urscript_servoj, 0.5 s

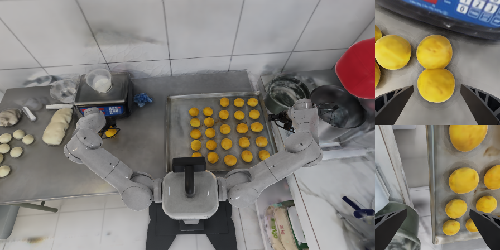R joints -123 37 76 -68 -68 -38 -39, 451 -544 134, 34 14 -93, -1 99 15, 89. L joints 133 46 -82 -78 -153 35 3, 455 523 66, 25 10 -96, 37 -93 0, 81. Camera -164 -6 1200, 49 1 -87, -3 -100 -2
servoj([-2.1450, 0.6480, 1.3272, -1.1817, -1.1938, -0.6561, -0.6806]) # right
rq_move(2) # right
servoj([2.3150, 0.7963, -1.4285, -1.3610, -2.6676, 0.6181, 0.0513]) # left
rq_move(24) # left

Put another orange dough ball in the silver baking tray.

rq_move(1) # right
servoj([2.4778, 0.7903, -1.4792, -1.3072, -2.6725, 0.5347, 0.0216]) # left
rq_move(21) # left
